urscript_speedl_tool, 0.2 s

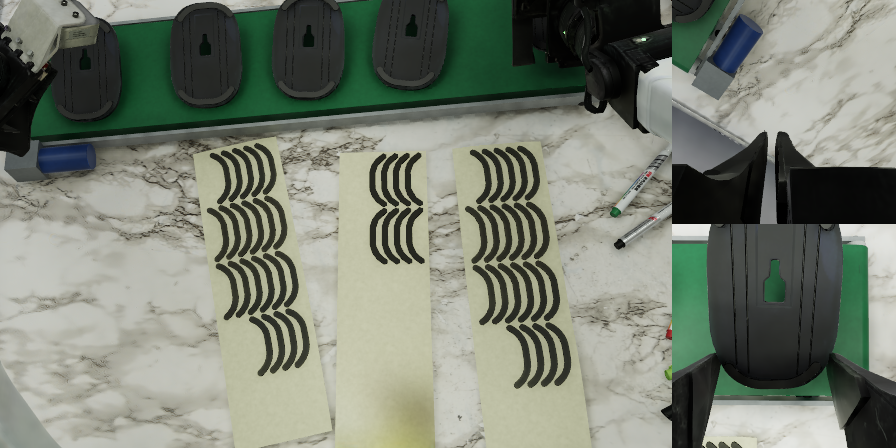R 178 756 537, -6 60 80, 100 2 7, 79. L -388 692 396, 19 97 15, 67 -1 -74, 8. Camera 852, -9 92 38, 100 9 0

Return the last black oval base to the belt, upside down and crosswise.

speedl(in_tool([-0.017, 0.002, 0.008, 0.01, -0.04, -0.01]), a=5) # right
rq_move(56) # right
speedl(in_tool([0.000, 0.000, 0.000, 0.00, 0.00, 0.00]), a=5) # left
rq_move(231) # left
